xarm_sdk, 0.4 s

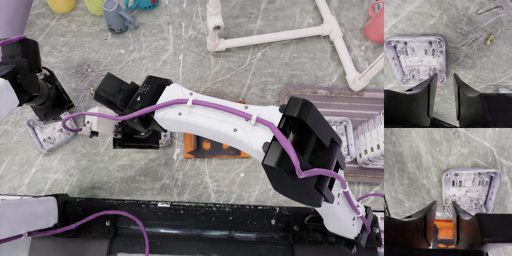R 196 139 57, -3 37 -93, 99 10 1, 30. L 266 358 57, 30 20 -93, 57 -82 1, 30. Camera -2 7 706, 34 3 -94, 3 -100 -2
right.set_servo_cartesian([195.9, 139.0, 56.5, 179.3, -21.7, 96.1])
right.set_gripper_position(301)
left.set_servo_cartesian([265.9, 358.0, 57.2, 179.3, -21.3, 35.0])
left.set_gripper_position(302)

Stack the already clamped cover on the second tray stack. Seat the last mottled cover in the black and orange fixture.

right.set_servo_cartesian([192.7, 140.8, 57.9, 179.7, -22.0, 96.4])
left.set_servo_cartesian([268.4, 362.3, 57.6, 179.6, -22.3, 35.7])
left.set_gripper_position(303)
